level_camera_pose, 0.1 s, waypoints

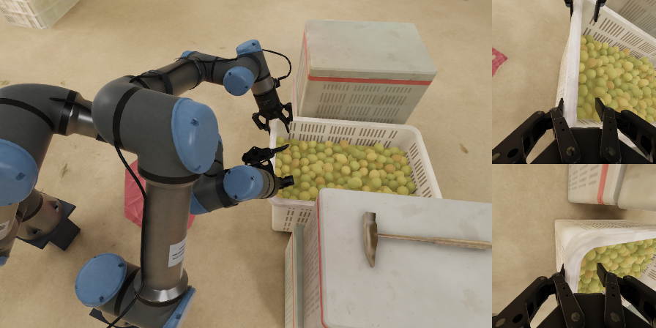R 120 791 692, 37 88 -30, 92 -38 0, 57. L 98 786 471, 35 81 47, 92 -39 0, 57. Camera 1073, 0 82 57, 100 0 0
R530698423537588470592462500057 L524696368535581547592461500057

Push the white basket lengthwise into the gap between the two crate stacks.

R532696423538587470591460499056 L526695367536581547592460499056
